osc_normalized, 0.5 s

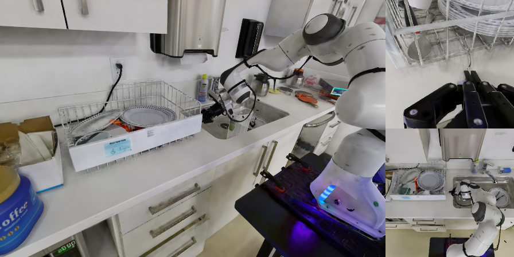R 660 91 177, 28 78 -56, 94 -34 1, 6. Camera -38 701 669, 66 -56 -50, -60 -79 9

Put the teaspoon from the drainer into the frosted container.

[-0.096, -0.283, 0.163, 0.005, 0.004, 0.008, 1.00]
